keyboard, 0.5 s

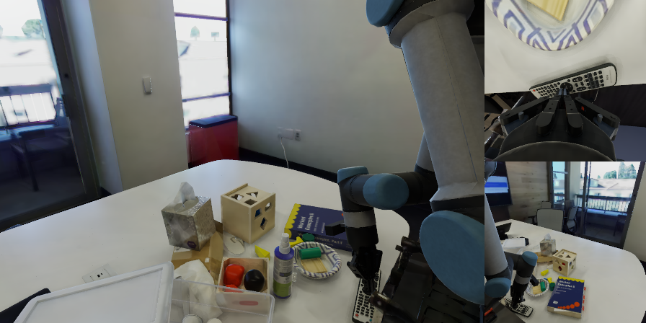R 313 560 555, 12 91 -39, 81 14 57, 1. Camera 606, -1 36 93, 100 2 0

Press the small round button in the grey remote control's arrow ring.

> a1 r23 w5 z40
